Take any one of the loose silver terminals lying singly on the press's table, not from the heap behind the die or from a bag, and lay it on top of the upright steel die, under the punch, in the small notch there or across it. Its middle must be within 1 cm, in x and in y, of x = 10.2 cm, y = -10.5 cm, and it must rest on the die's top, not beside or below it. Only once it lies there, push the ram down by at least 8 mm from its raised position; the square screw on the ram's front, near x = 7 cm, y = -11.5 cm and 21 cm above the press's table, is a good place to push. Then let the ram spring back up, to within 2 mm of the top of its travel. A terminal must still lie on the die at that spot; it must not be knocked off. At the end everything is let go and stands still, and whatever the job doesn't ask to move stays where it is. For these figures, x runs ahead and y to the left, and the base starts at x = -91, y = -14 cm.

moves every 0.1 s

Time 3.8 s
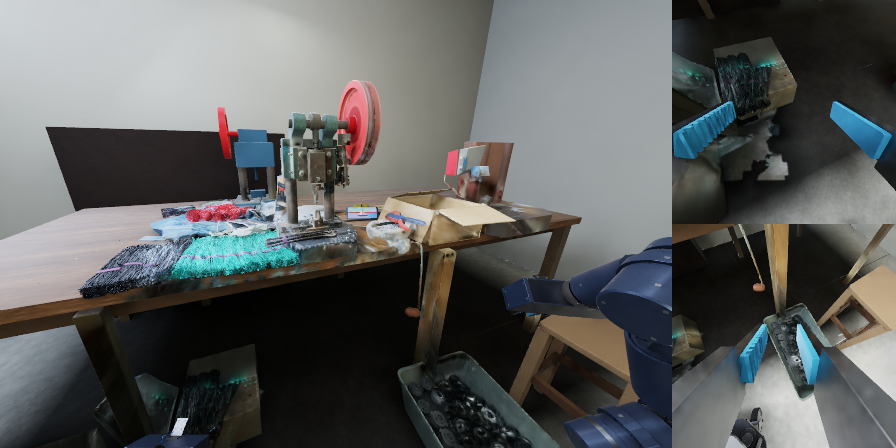C517 R606585363511574566599499484028e618592308 L401692366503569572600498498091e391644241 E500517

R499485500 L500485500
R499485500 L500485500
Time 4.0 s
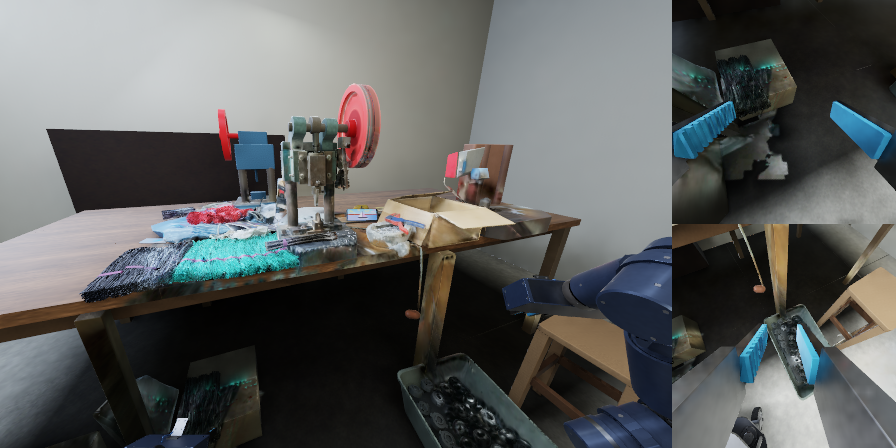C518 R606586360511574567599499485028e618594305 L400693361503570572600498499091e391645236 E500517

R500484500 L500485500
R500484500 L500484500
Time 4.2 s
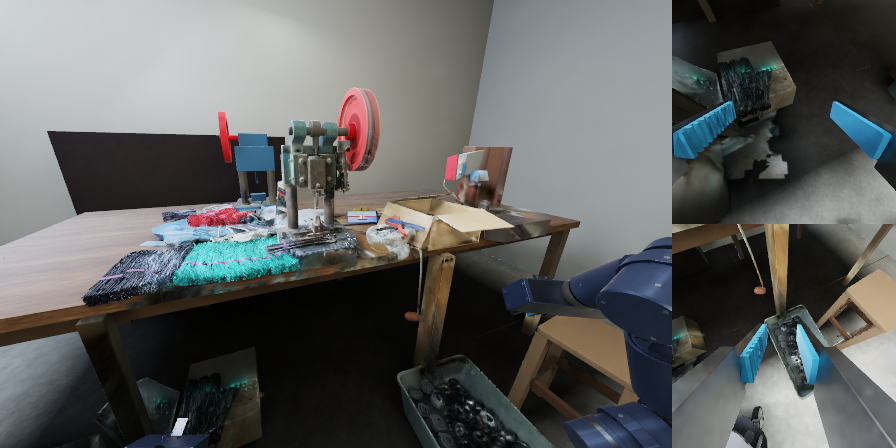C518 R608588360512574566599499483028e619596305 L403695363503570572600498498091e392647238 E500517

R500486500 L500486500
R500487500 L500487500
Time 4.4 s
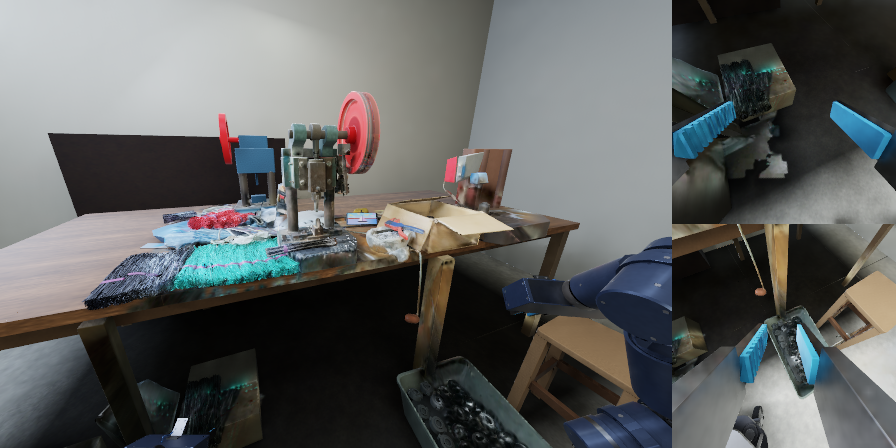C518 R603586360510574567599499485028e615593306 L397693361502570572600498499091e388644236 E500517

R500486500 L500486500
R500484500 L500484500
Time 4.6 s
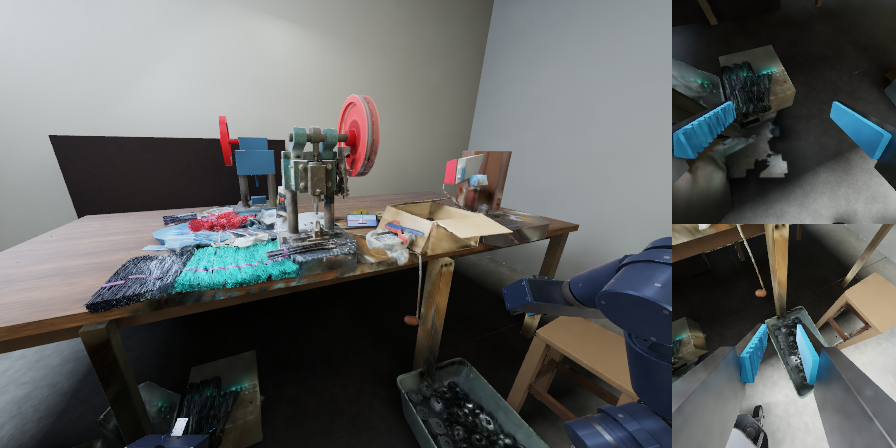C518 R605589360511574567599499485028e618597305 L400697362503570572600498499091e391648237 E500517

R499484500 L500484500
R500484500 L500484500
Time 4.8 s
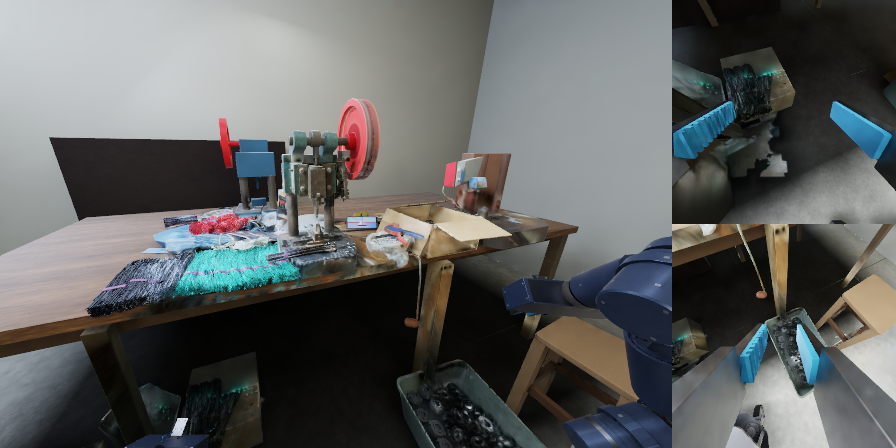C518 R606588360511574567599499485028e619595305 L401695361502570572600498499091e392647236 E500517

R500485500 L500485500
R500487500 L500487500
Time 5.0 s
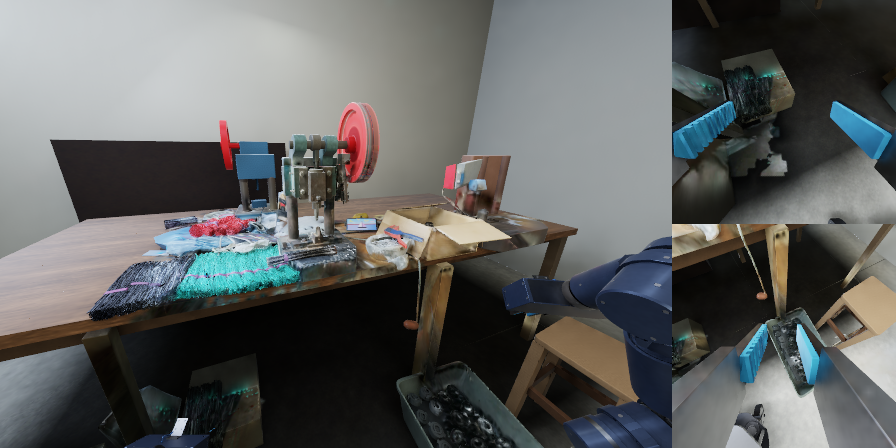C518 R606587359512574566598499483028e617595303 L401695364504570572600498497091e389646239 E500517

R500487500 L500486500
R500485500 L500485500
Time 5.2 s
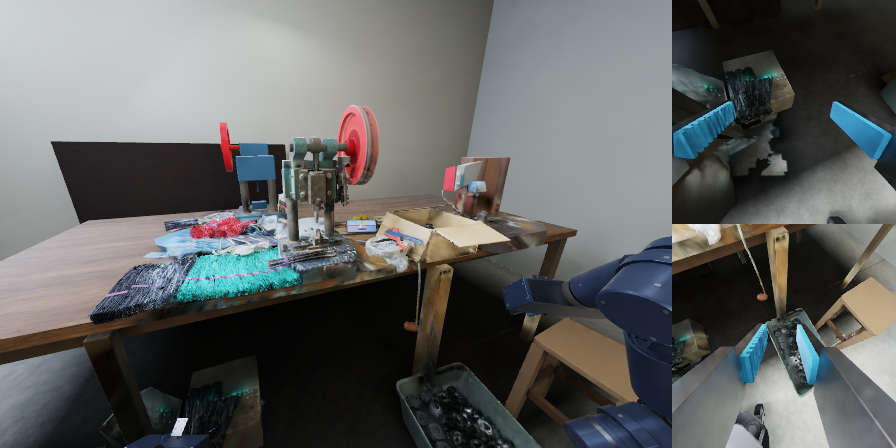C518 R609585364511574566599499484028e621593309 L404693366503570572600498498091e394644241 E500517

R500484500 L500485500
R500484500 L500485500
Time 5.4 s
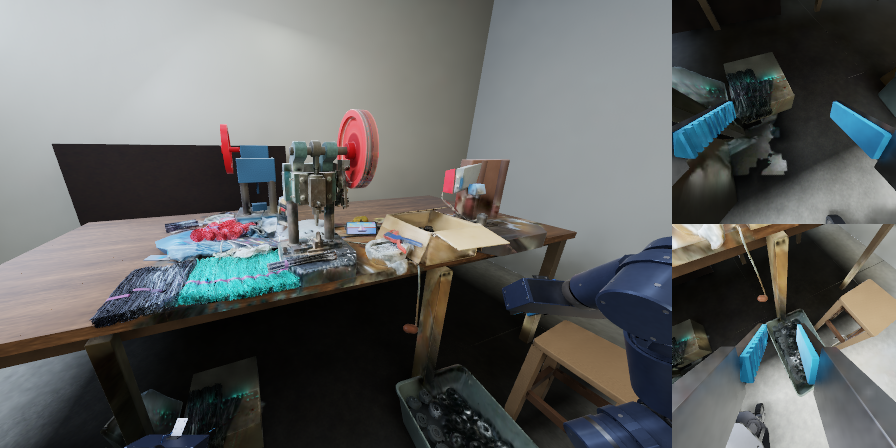C518 R605586360510574567599499485028e618594305 L400694360502570572600498499091e391645235 E500517

R500485500 L500484500
R500485500 L500484500
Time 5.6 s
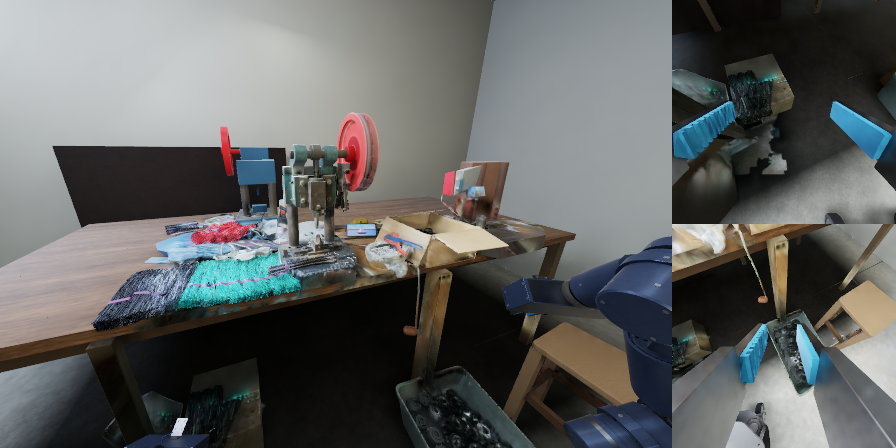C518 R607588360510574567599499485028e620596305 L402695360502570572600498499091e394647235 E500517

R500486500 L500487500
R500486500 L500487500
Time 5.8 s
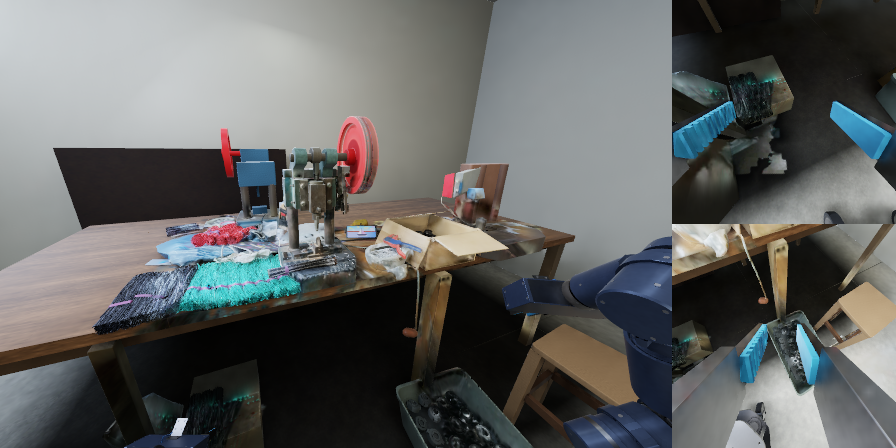C518 R608587357511574566599499484028e620595302 L402694359503570572600498498091e393646234 E500517

R500486500 L500485500
R500485500 L500484500
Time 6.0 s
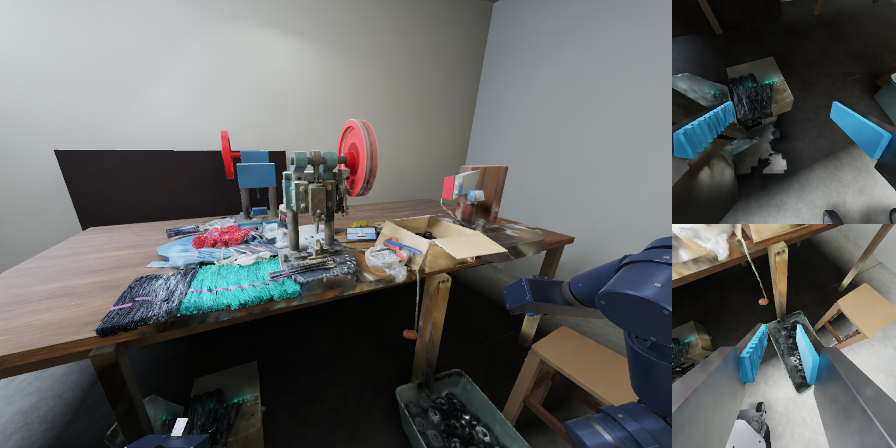C518 R603588356511574566599499485028e616596301 L398696358503570572600498499091e389647233 E500517

R500484500 L500485500
R500484500 L500484500
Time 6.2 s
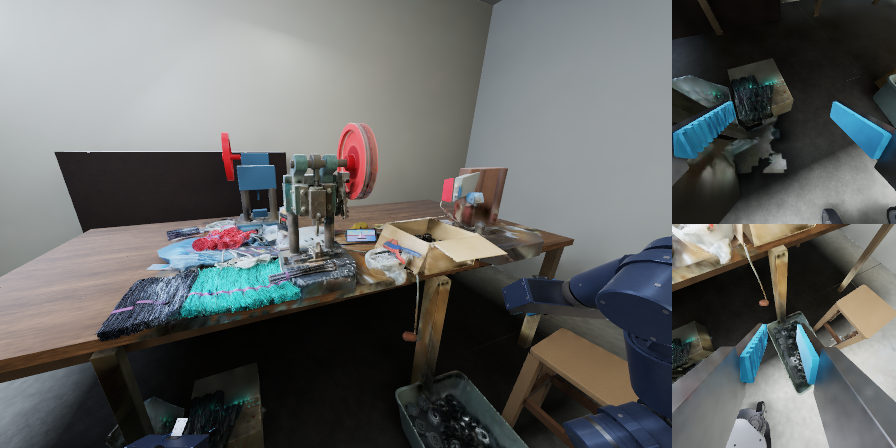C518 R606587362511574566599499484028e618595307 L400694364503570572600498498091e390646240 E500517

R500485500 L500484500
R500487500 L500487500
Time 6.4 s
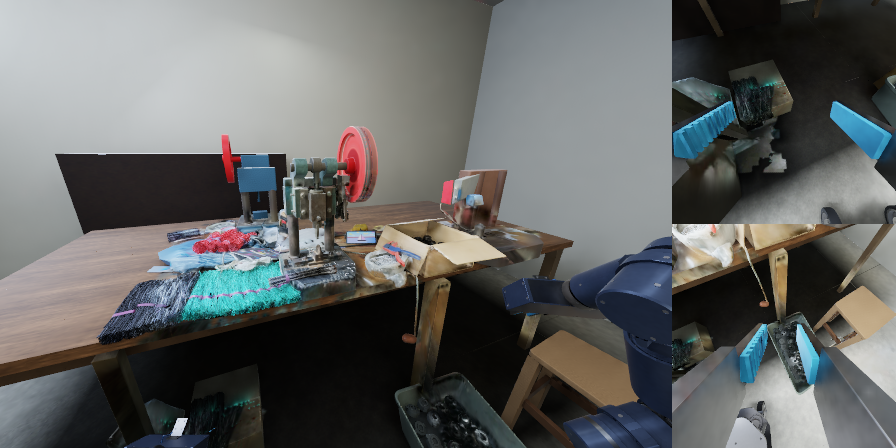C519 R606590360511574567599499485028e618597305 L400697361502570572600498499091e391649236 E500517

R500492500 L500493500
R500497500 L500497500
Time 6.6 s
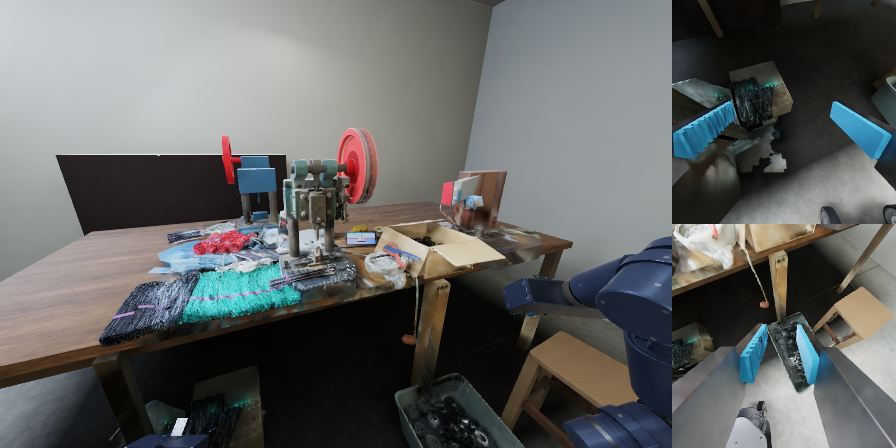C519 R606590360511574567599499485028e618598305 L400698361503570572600498499091e391649236 E500517

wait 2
B503499505
B506499511
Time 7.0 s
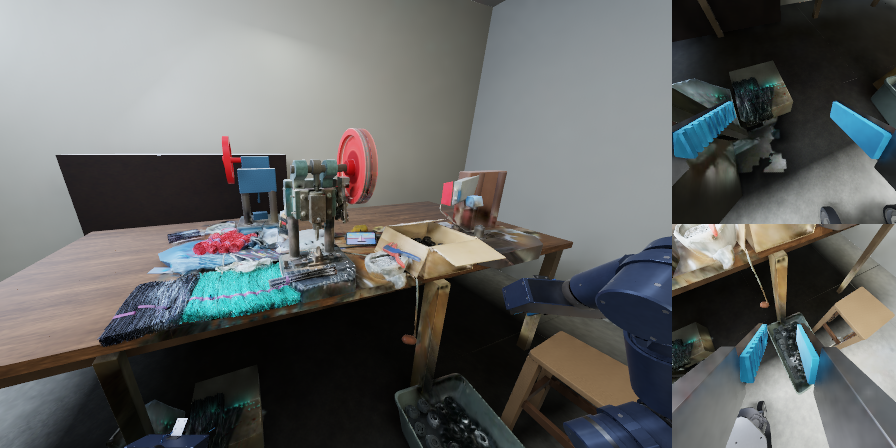C519 R605590360511574567599499485028e618598305 L400698361502570572600498499091e391649236 E500517

B508498516
B511498519
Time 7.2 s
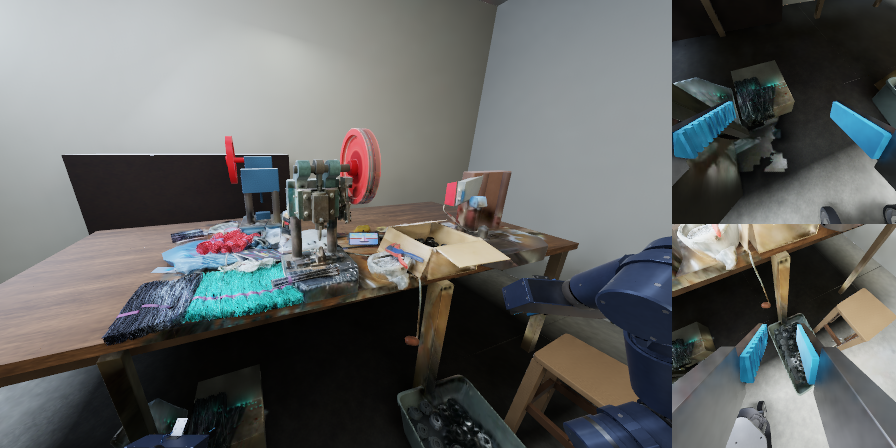C518 R607587362510574567599499486028e620595307 L402695361502570572600498500091e394646236 E500517

B512497520
B512497521
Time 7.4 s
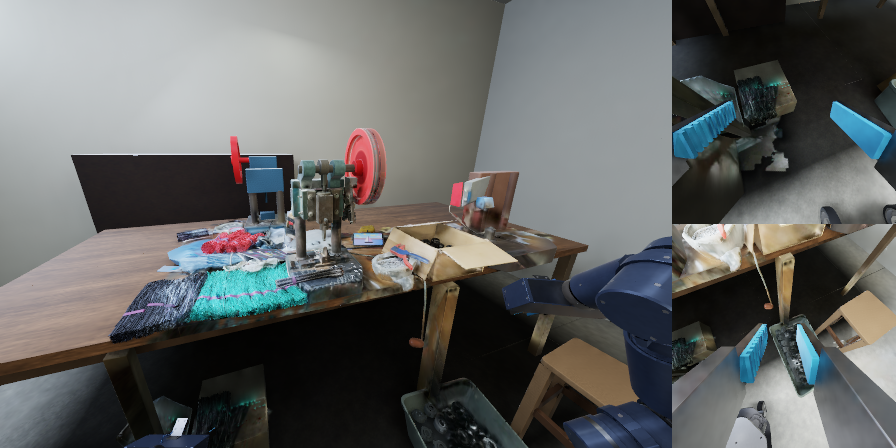C518 R607587362510574567599499486028e620595307 L402695361502570572600498500091e394646236 E500517

B513497521
B512497521
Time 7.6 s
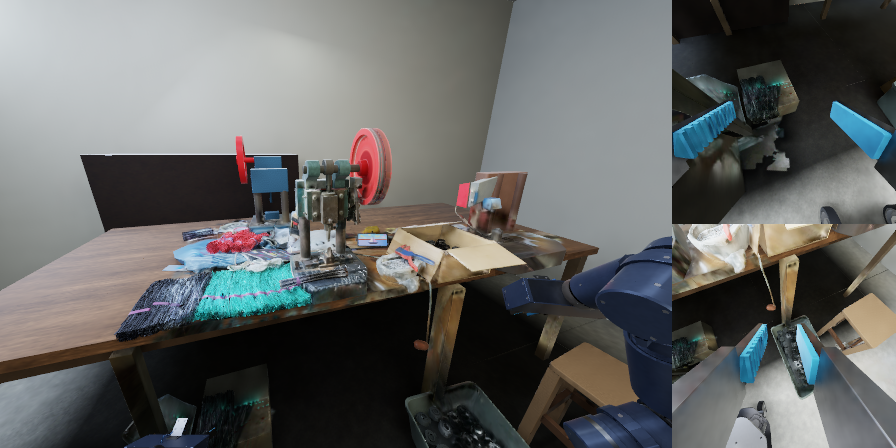C518 R606587362510574567599499486028e618595307 L400695361502570572600498500091e392646236 E500517

B512497521
B513497522
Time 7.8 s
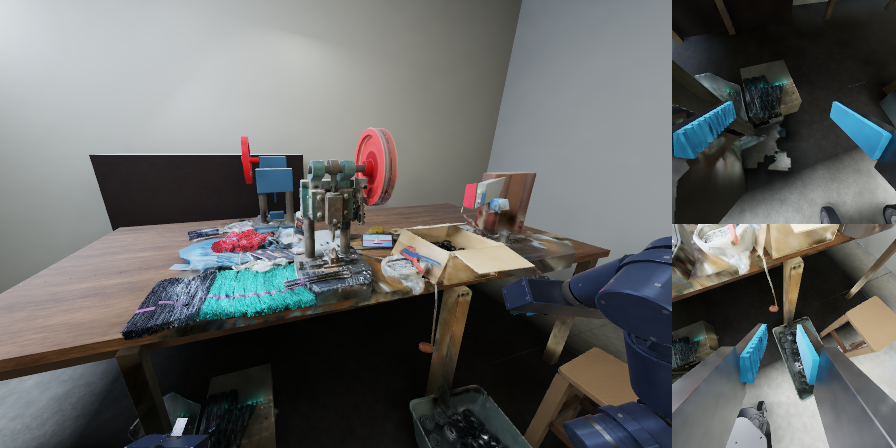C518 R606587362510574567599499486028e618595307 L400695361502570572600498500091e392646236 E500517

B513497522
B513496522
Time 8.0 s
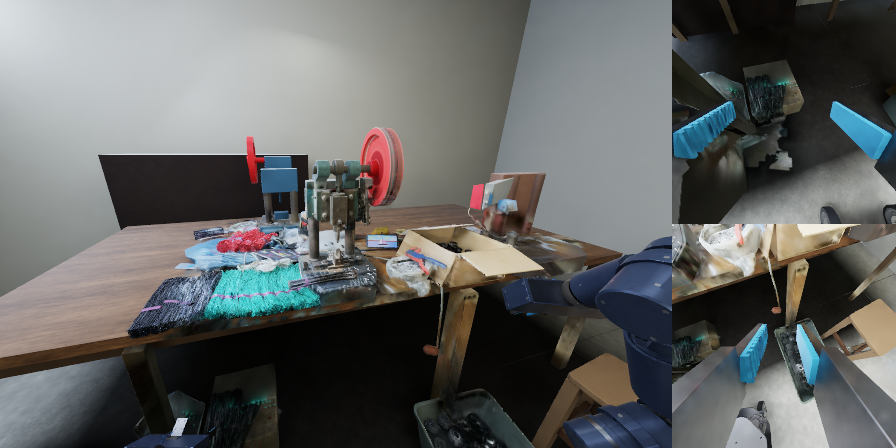C517 R609589357511574567599499485028e622597302 L404697358503570572600498499091e395648233 E500517

B512496521
B512496521
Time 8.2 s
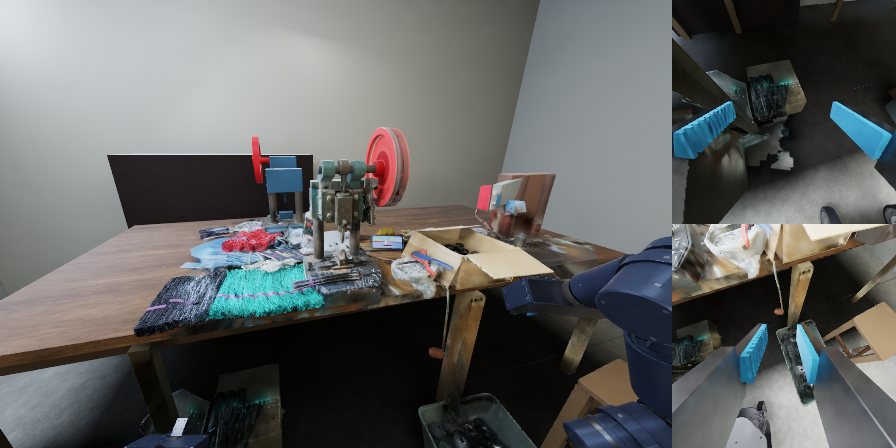C517 R609589357511574567599499485028e622597302 L404697358503570572600498499091e395648233 E500517

B512497521
B512497521
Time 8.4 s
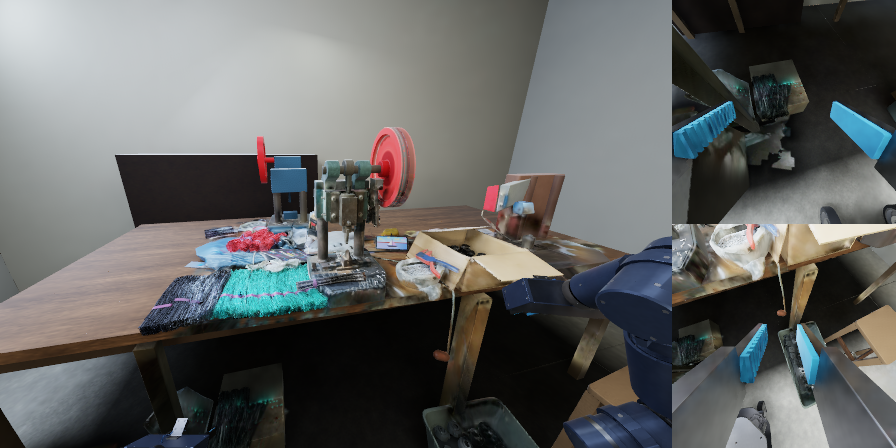C518 R607587362511574567599499485028e619595307 L402695362502570572600498499091e393646237 E500517

B512497521
B512497521
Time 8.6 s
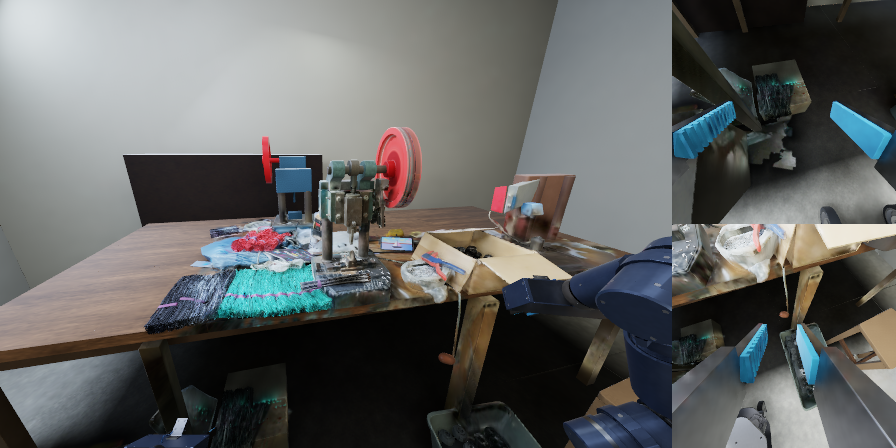C518 R609584364510574567599499486028e622592309 L403692361501570572600498500091e396643236 E500517

B512496521
B512496521
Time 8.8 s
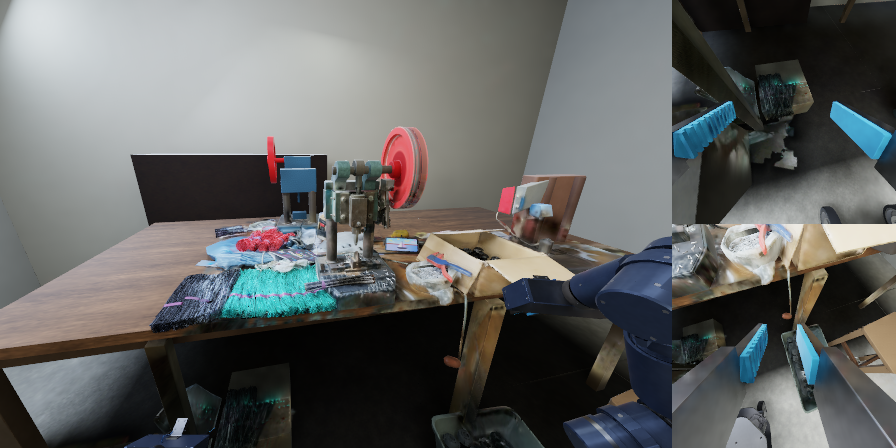C518 R609584364510574567599499486028e622592309 L403692361501570572600498500091e396643236 E500517

B513496522
B513497522
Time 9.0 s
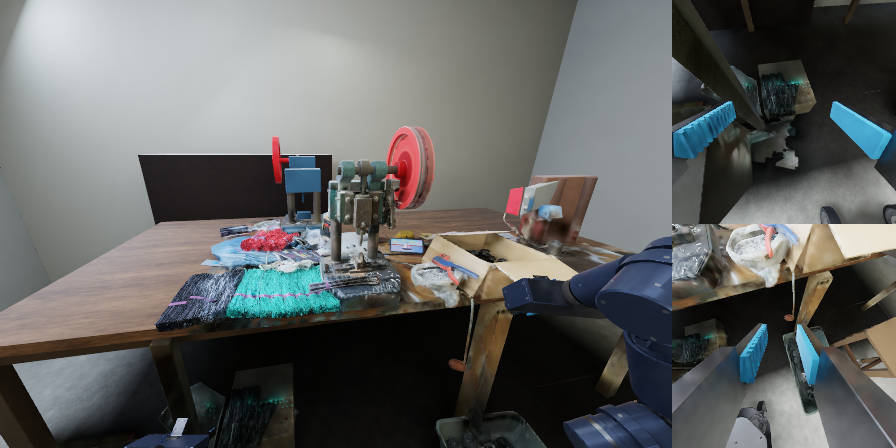C517 R605584358512574566599499483028e616591303 L400691363504570572600498497091e388643238 E500517

B513497522
B512497521
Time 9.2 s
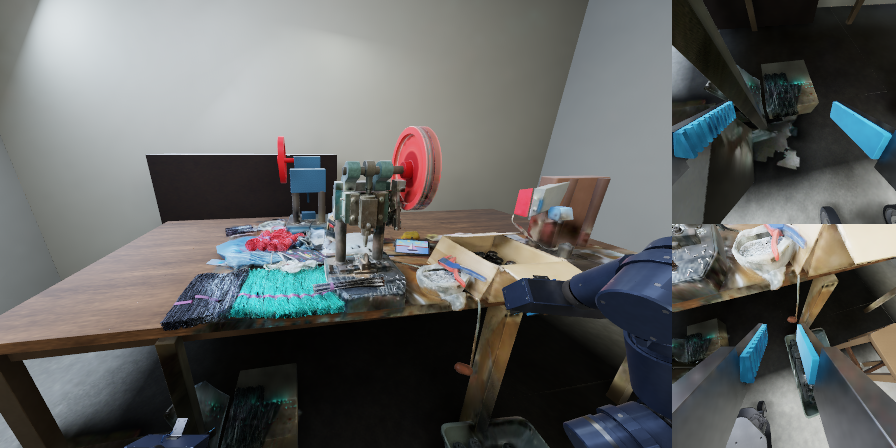C517 R605584358512574566599499483028e616591303 L400691363504570572600498497091e388643238 E500517

B512497521
B512497521
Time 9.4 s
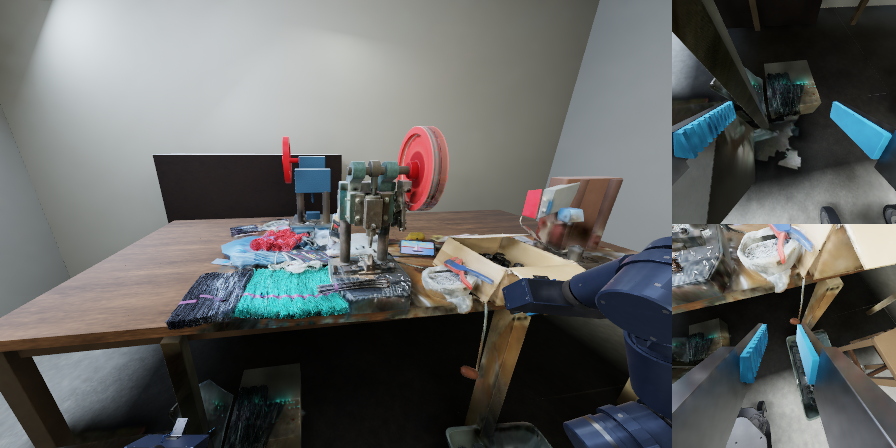C518 R605589363510574567599499485028e618596309 L400696363502570572600498499091e392648238 E500517

B512497521
B512497521
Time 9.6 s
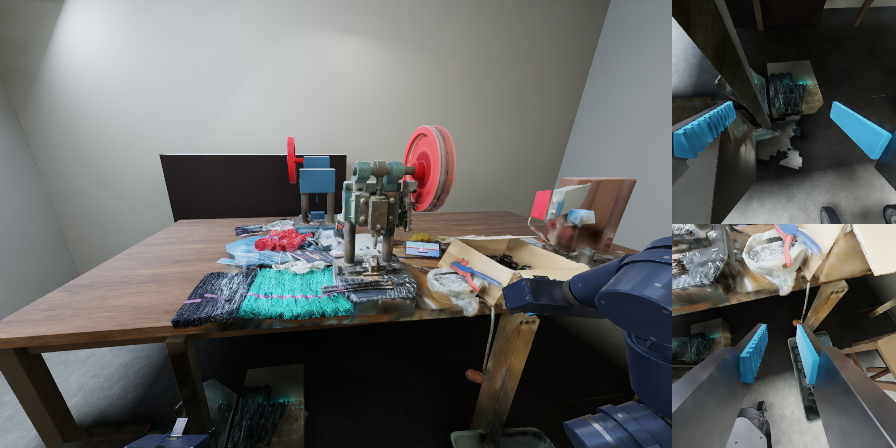C518 R604591361510574567599499485028e617599306 L399699360502570572600498499091e390650235 E500517

B512497521
B512497521
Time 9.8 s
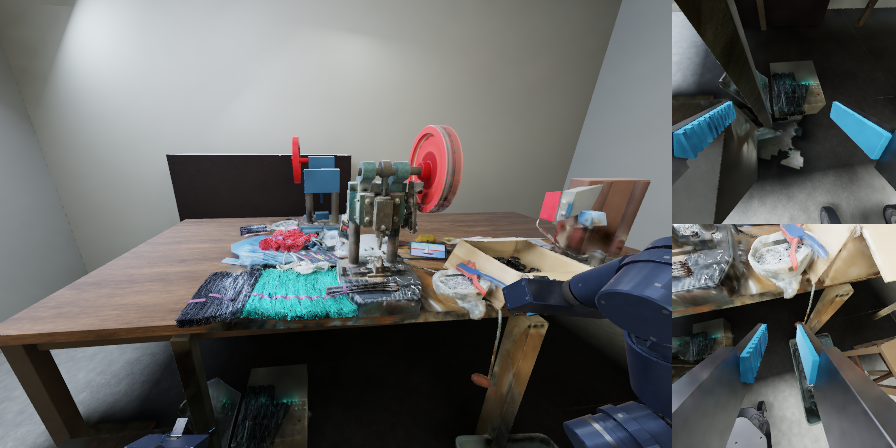C518 R607589360510574567599499485028e620596305 L402696360502570572600498499091e393648235 E500517

B512497521
B513497522
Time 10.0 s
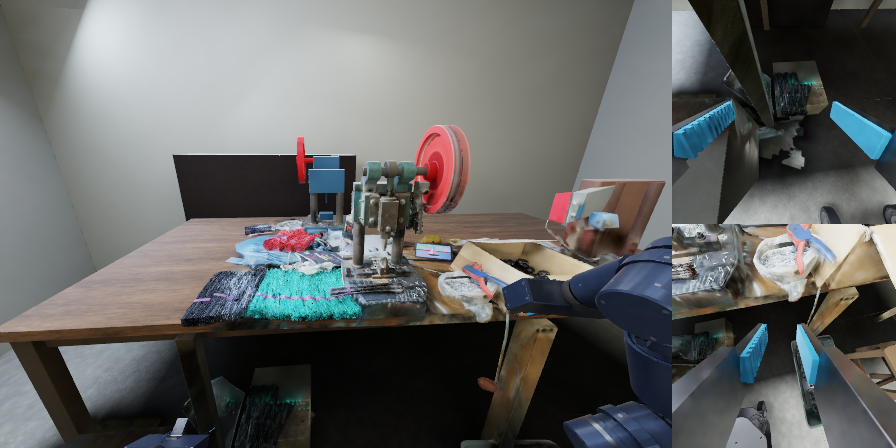C518 R607589360510574567599499485028e620596305 L402696360502570572600498499091e393648235 E500517

B513498522
B513498522
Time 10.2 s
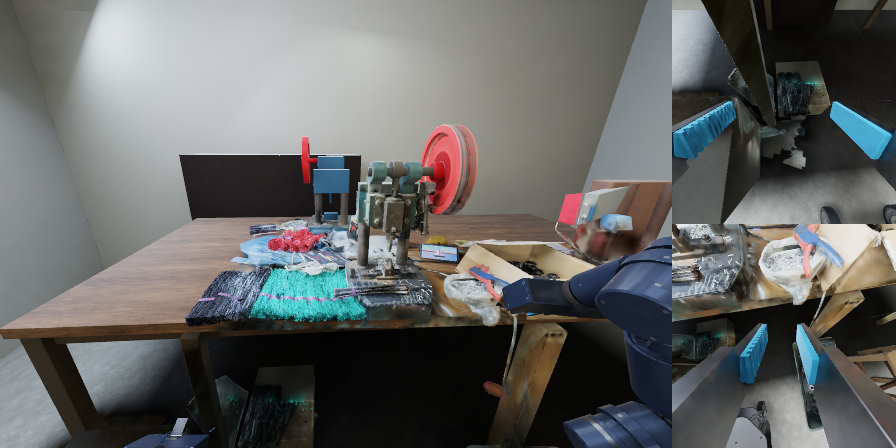C519 R603590361509574567599499487028e617597306 L398697358501570572600498501091e391649233 E500517

B513498521
B512498521
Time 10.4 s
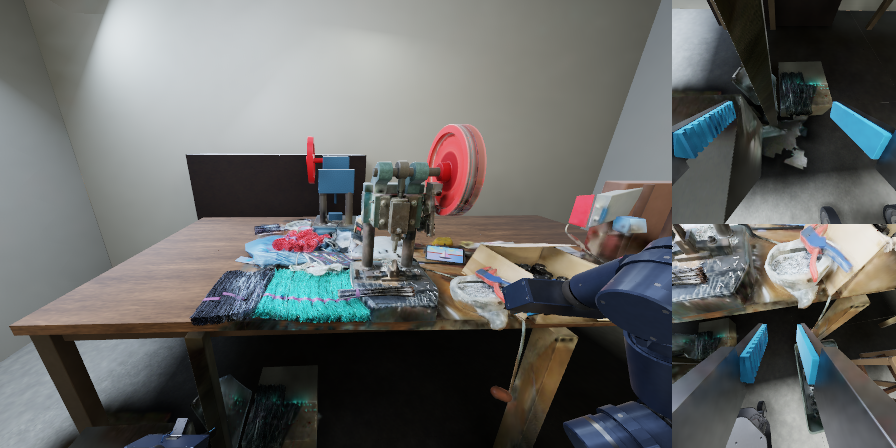C518 R605591363510574567599499486028e618598308 L400698362502570572600498500091e392650237 E500517

B512499521
B512499521
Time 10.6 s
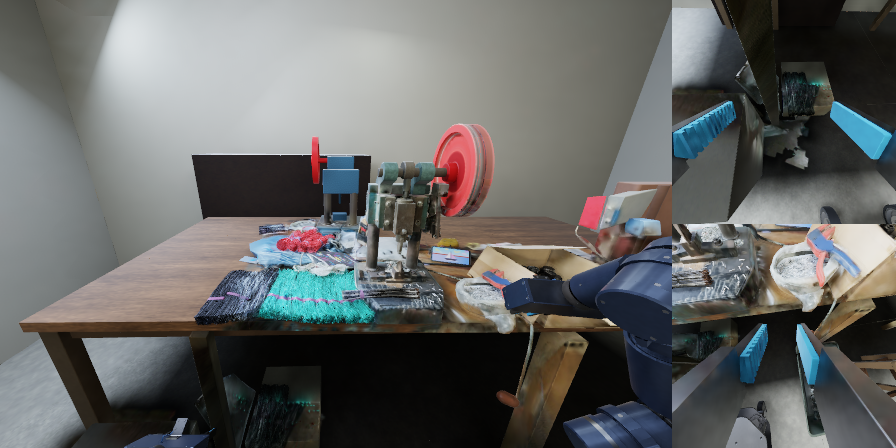C518 R605587362510574567599499485028e618595307 L400695362502570572600498499091e391646237 E500517

B513499521
B513499521
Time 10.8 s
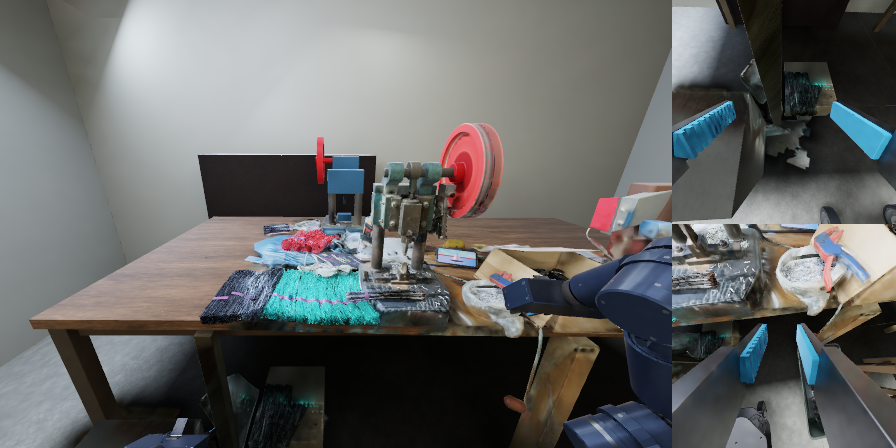C518 R605587362510574567599499485028e618595307 L400695362502570572600498499091e391646237 E500517

B513498521
B513498521
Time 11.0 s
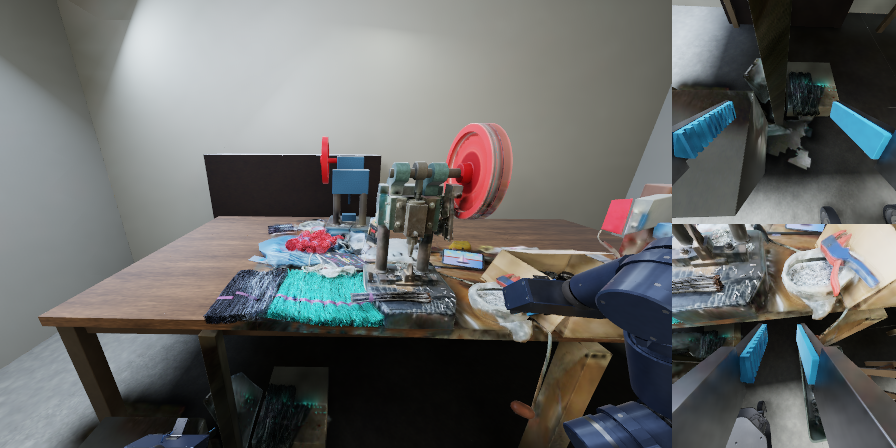C518 R605588360510574567599499485028e617596306 L400695360502570572600498499091e391647235 E500517

B513498522
B513498522
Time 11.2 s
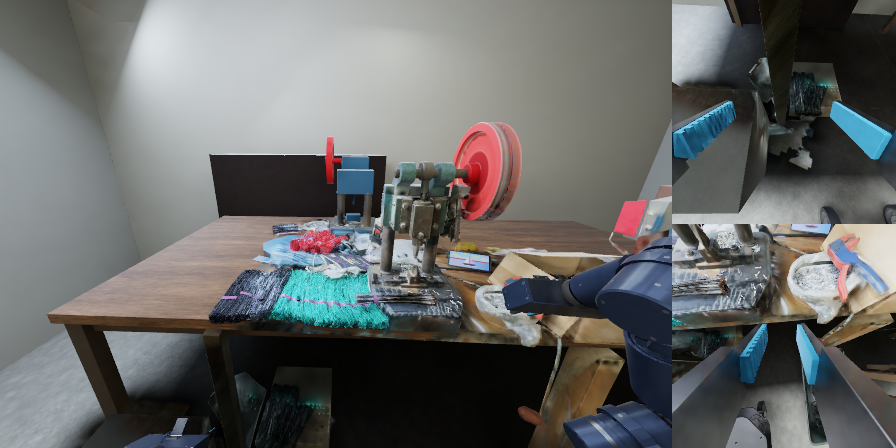C518 R605588361510574567599499485028e617596306 L400695360502570572600498499091e391647235 E500517

B513499522
B513499521
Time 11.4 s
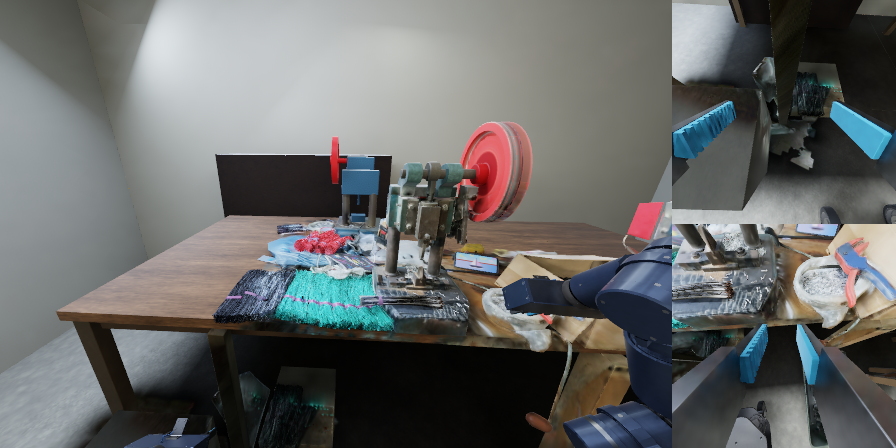C519 R606590359511574567599499485028e618597304 L401697360502570572600498499091e392648235 E500517

B513499521
B513499521
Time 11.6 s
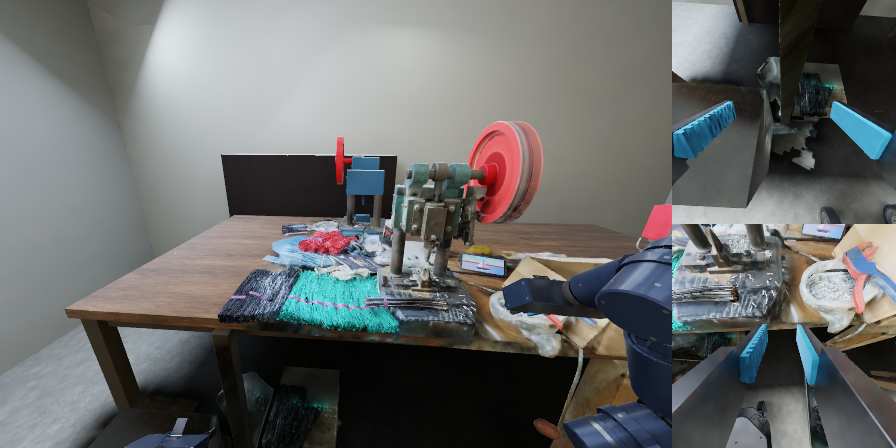C518 R605591361510574567599499486028e618598306 L400698360502570572600498500091e392650235 E500517

B513498521
B512498521
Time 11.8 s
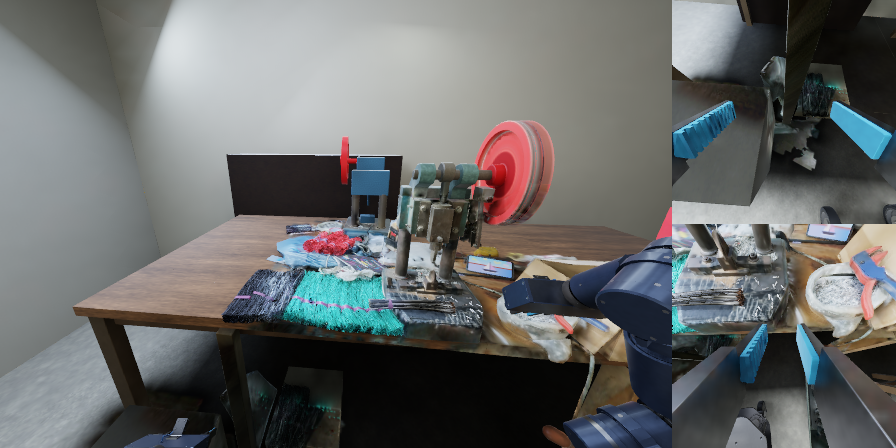C519 R606591360511574567599499485028e618598305 L401698361503570572600498499091e391650236 E500517

B512498522
B512498521
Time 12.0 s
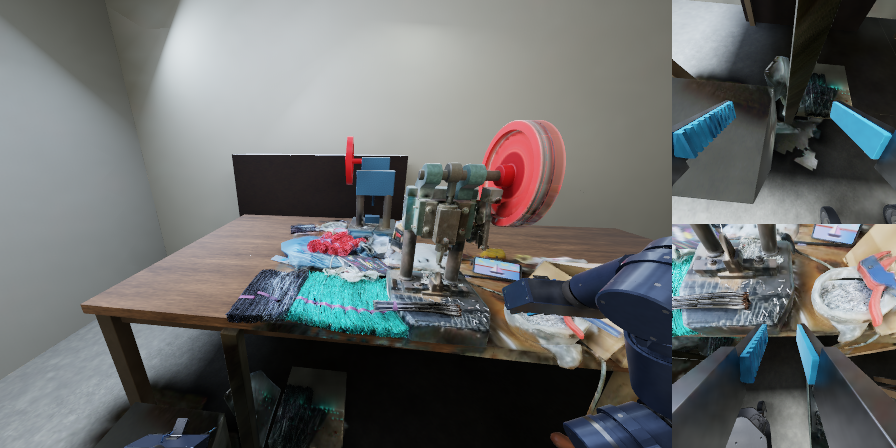C519 R606591360511574567599499485028e618598305 L401698361503570572600498499091e391650236 E500517

B513499521
B513499521
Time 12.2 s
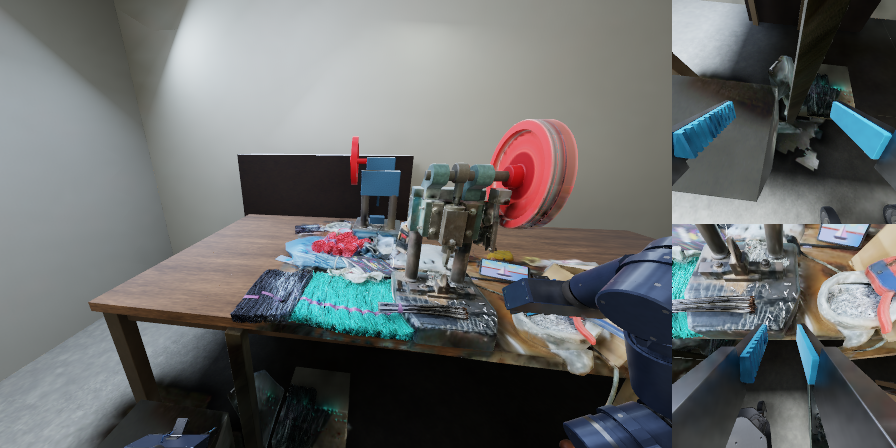C518 R608590358511574567599499485028e620598303 L402698358502570572600498499091e394649233 E500517

B510499516
B507499510
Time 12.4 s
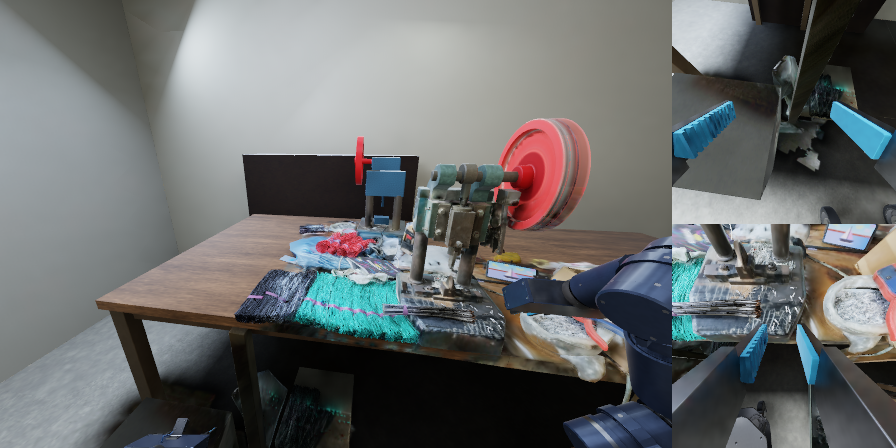C518 R608590357511574567599499485027e620598302 L403698358502570572600498499091e394649233 E500517

B505500506
hold
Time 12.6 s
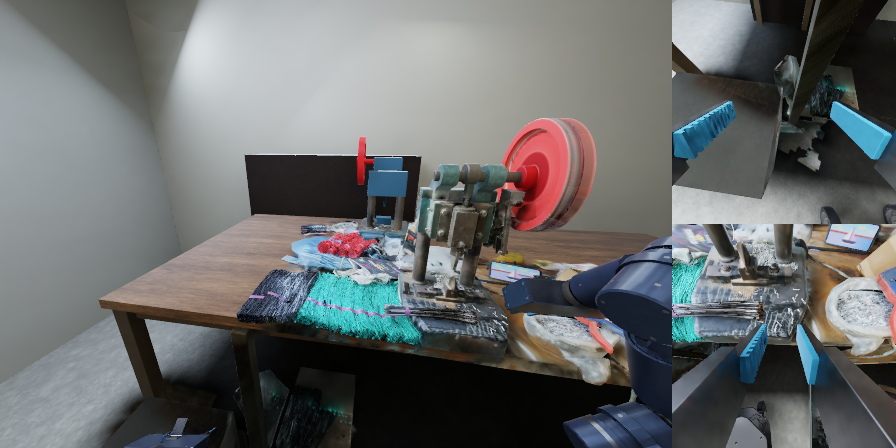C518 R608590357511574567599499485027e621598302 L403698358503570572600498499091e394649233 E500517

hold
hold
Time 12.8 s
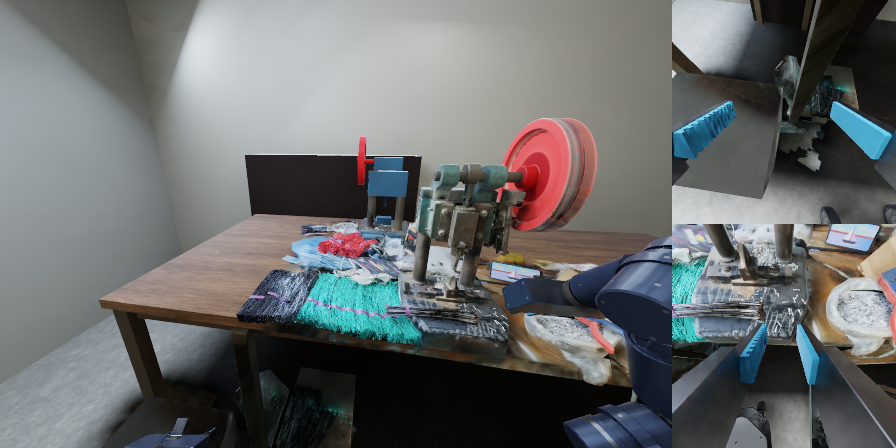C518 R608590357511574567599499485027e621598302 L403698358503570572600498499091e394649233 E500517

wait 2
R500500502e501500499
R500503509501500501500e503504498
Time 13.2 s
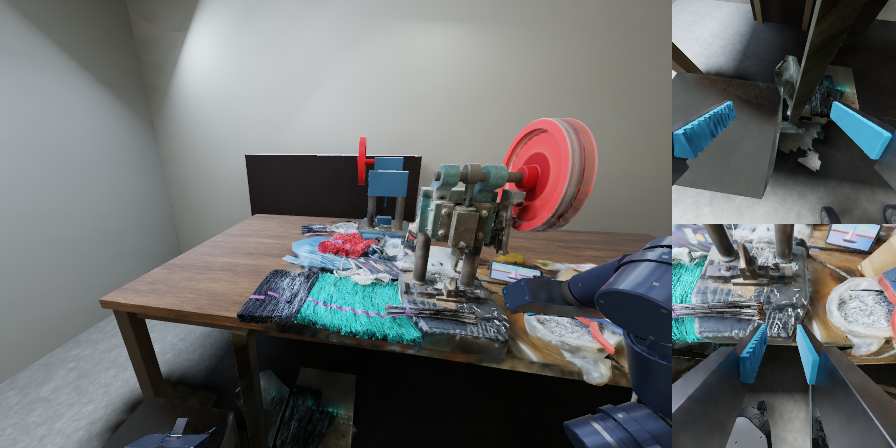C518 R608590358510574567599500485027e621598302 L403698358503570572600498499091e394649233 E500517

R500506517502500502500e505508495
R502509524503501502500e507511493
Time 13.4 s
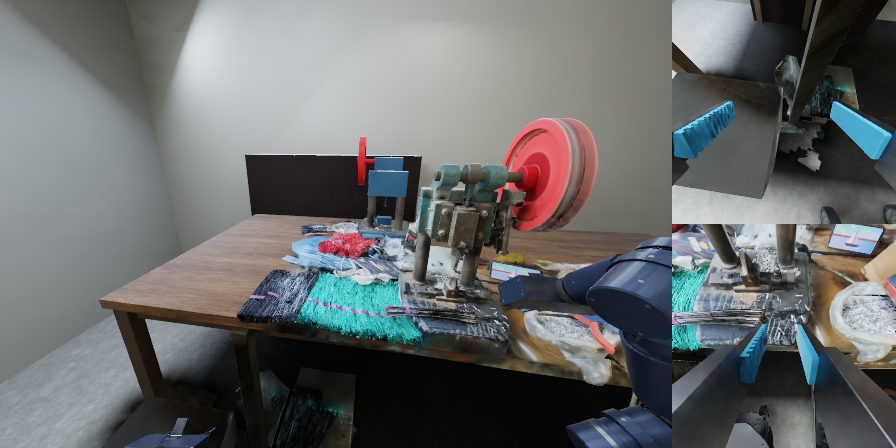C518 R608591362509572569599502484027e622600301 L403698358503570572600498499091e394649233 E500517

R504512530504501501500e509514490
R508516534505501501500e511516488
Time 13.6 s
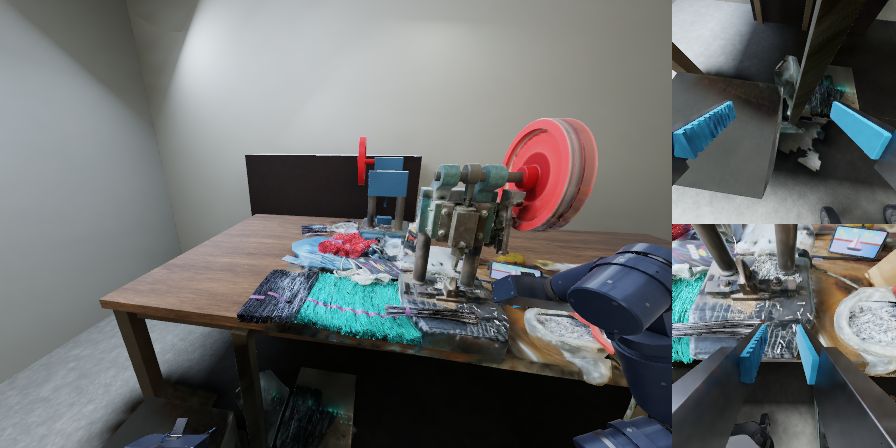C518 R609594369509570571599503484027e624603299 L403698358503570572600498499091e394649233 E500517

R511518537506501501500e513518486
R514520537506501499500e513517485
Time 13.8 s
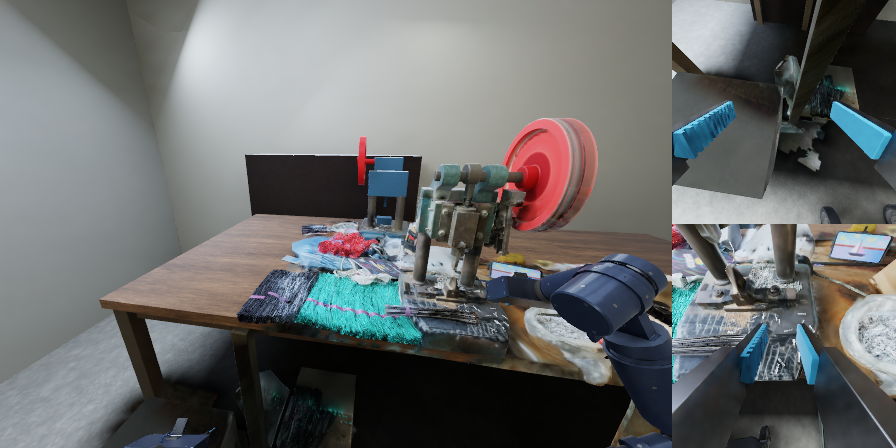C518 R612598377509566574599504484027e627607296 L403698358503570572600498499091e394649233 E500517

R516521535506501498500e513516484
R517522532506501498500e512515484
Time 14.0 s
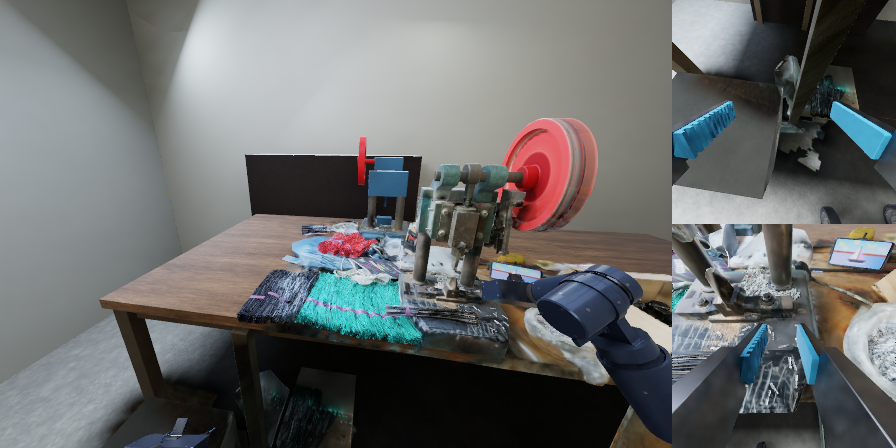C518 R615602385511563577598504483027e629610292 L403698358503570572600498499091e394649233 E500517

R518521528506500497500e511514485
R517519523505500497500e510512486
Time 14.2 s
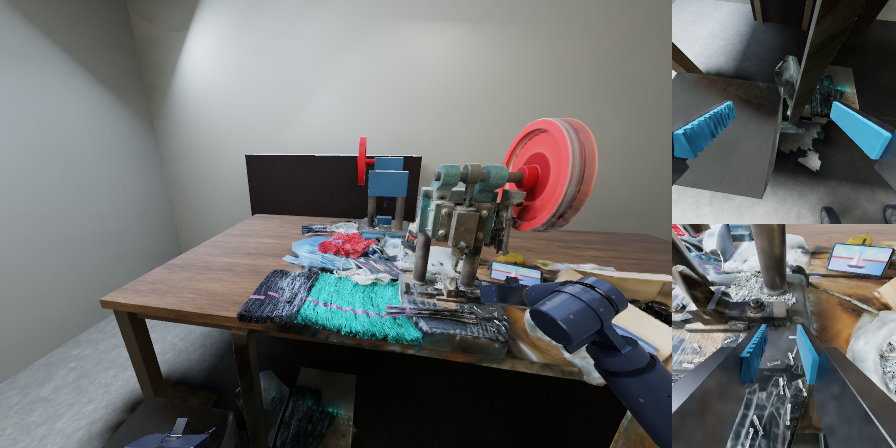C518 R619607391512559580599502483027e631613289 L403698358503570572600498499091e394649233 E500517

R514517518504500497500e508509488
R511513513503499497500e506506491
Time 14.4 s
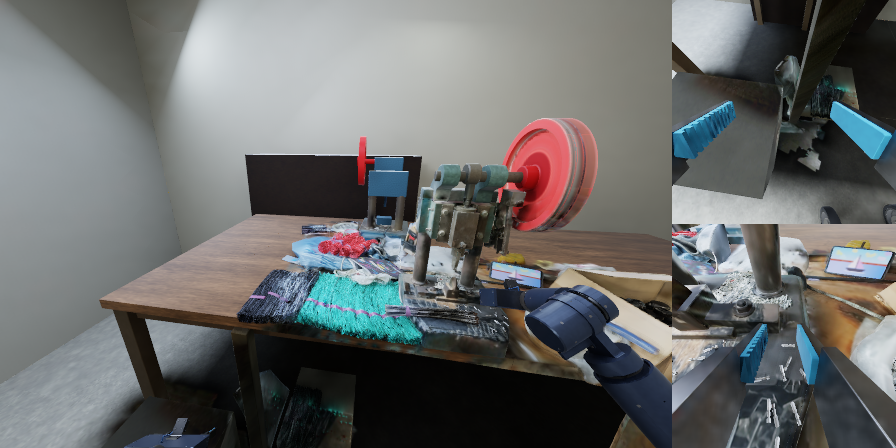C518 R622610394513556581599501484027e633615287 L403698358503570572600498499091e394649233 E500517

R507507507e504503495
R503503502e501500498
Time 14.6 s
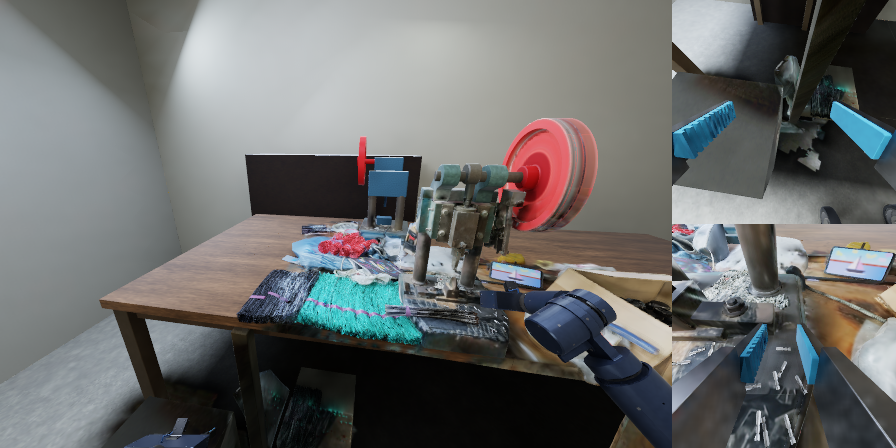C518 R623611395513556582599500484027e634616286 L403698358503570572600498499091e394649233 E500517

hold
hold
